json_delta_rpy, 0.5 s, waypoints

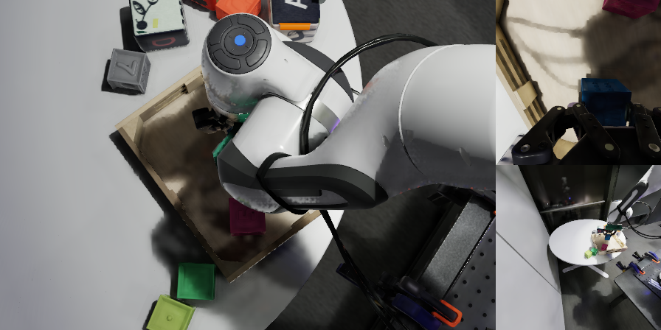R 556 14 66, 0 -1 -100, 63 78 -1, 48. Camera 410 214 1088, 10 -14 -98, -82 -57 0

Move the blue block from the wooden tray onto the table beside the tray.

{"arm": {"position": {"x": 24.5, "y": 59.0, "z": 43.4}, "rotation": {"roll": 0.0, "pitch": 0.3, "yaw": -0.1}, "grip": 0.10}}
